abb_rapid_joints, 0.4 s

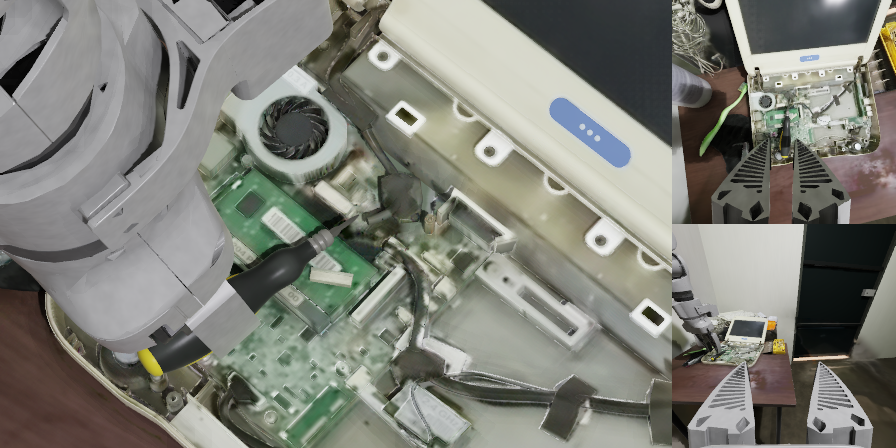R joints -143 4 9 -168 4 -24 7, 361 -263 213, 94 0 -34, 1 -100 3, 119. L joints -34 -25 -161 -43 161 54 -7, 632 74 62, 18 -4 -98, -21 -98 0, 40. Camera 447 -143 804, 30 23 -93, 60 -80 -1
T_ROB_R: MoveAbsJ [-143.3,3.6,9.3,-167.5,3.9,-23.7,6.5], vmax, fine, tool0;
T_ROB_R: g_MoveTo 118.6;
T_ROB_L: MoveAbsJ [-34.5,-25.1,-161.3,-42.6,160.9,53.6,-7.1], vmax, fine, tool0;
T_ROB_L: g_MoveTo 40.4;

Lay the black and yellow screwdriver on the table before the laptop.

T_ROB_L: MoveAbsJ [-34.6,-25.1,-161.3,-42.4,160.6,53.6,-7.1], vmax, fine, tool0;
T_ROB_L: g_MoveTo 40.7;
